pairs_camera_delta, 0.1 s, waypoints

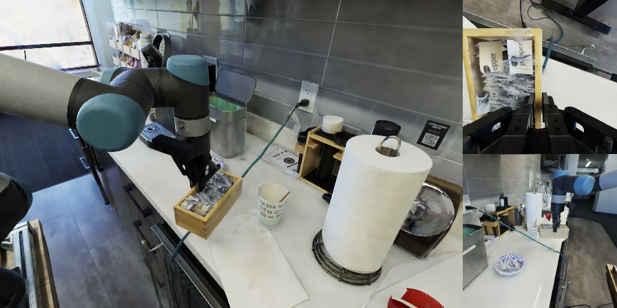R -86 78 598, -2 85 53, -88 -27 40, 9. Camera 552, 2 -85 -53

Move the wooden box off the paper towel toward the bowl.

position x=-35 y=-59 z=+86 rotation rx=-0.2 ry=+9.4 rz=+5.9 grip=-9
